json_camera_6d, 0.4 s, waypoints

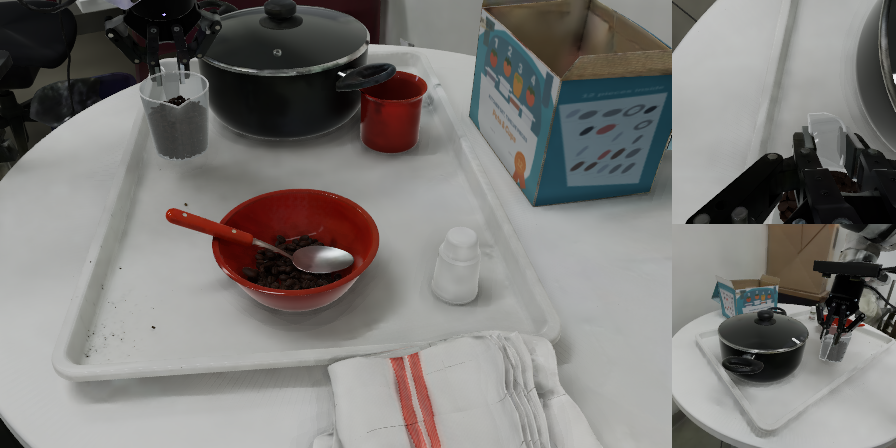R -209 -188 780, -14 50 85, 96 -15 25, 25. Camera 442, 0 -79 -62
{"arm": {"position": [-0.209, -0.188, 0.780], "rotation": [-0.248, -0.853, 0.459, 0.958, -0.146, 0.247], "gripper": 0.025}}

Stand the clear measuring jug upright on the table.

{"arm": {"position": [-0.322, -0.240, 0.838], "rotation": [-0.277, -0.841, 0.464, 0.954, -0.184, 0.236], "gripper": 0.000}}
